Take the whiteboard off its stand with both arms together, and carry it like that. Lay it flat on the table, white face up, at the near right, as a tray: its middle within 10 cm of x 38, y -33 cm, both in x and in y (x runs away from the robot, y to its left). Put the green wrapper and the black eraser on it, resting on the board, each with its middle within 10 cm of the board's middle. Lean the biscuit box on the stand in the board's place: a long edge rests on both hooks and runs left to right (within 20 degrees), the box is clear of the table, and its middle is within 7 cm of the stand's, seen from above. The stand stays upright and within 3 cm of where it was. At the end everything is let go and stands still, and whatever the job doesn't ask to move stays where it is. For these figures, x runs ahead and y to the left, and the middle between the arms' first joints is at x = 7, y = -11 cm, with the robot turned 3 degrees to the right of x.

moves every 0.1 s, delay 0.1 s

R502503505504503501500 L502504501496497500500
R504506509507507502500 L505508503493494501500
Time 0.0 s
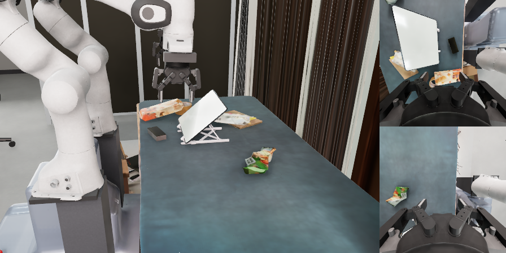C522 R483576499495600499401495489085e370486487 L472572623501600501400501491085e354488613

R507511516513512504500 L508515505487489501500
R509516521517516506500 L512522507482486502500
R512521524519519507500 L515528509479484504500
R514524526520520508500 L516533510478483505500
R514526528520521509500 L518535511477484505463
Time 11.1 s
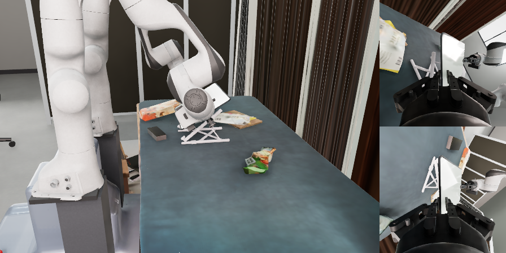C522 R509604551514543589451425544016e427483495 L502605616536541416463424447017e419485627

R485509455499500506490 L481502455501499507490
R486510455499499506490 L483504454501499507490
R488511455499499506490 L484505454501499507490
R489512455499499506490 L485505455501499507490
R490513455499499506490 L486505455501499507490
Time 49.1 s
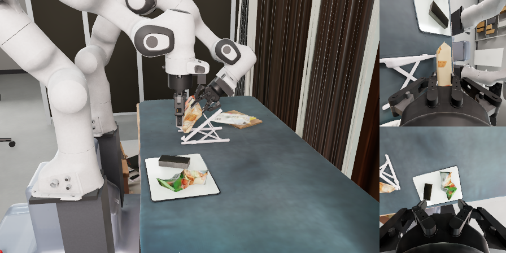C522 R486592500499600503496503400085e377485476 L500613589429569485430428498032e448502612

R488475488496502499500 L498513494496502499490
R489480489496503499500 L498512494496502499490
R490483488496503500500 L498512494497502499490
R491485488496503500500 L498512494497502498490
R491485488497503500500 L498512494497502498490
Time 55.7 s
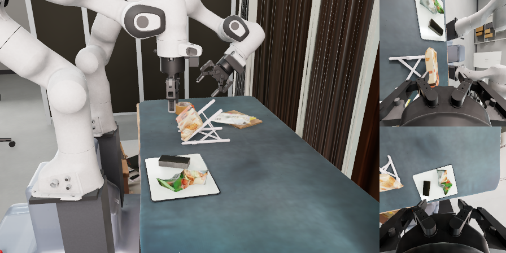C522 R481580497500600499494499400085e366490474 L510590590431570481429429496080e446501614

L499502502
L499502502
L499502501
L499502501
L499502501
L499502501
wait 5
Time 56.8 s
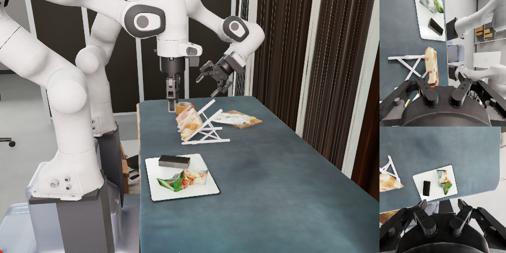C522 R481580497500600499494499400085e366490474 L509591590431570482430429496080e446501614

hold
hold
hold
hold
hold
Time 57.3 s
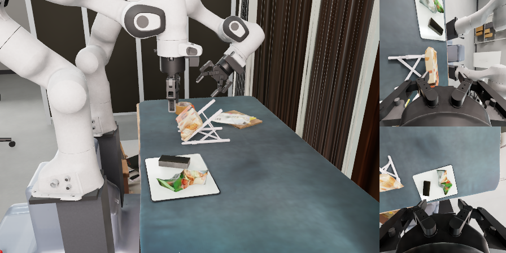C522 R481580497500600499494499400085e366490474 L509591590431570482430429496080e446501614

done
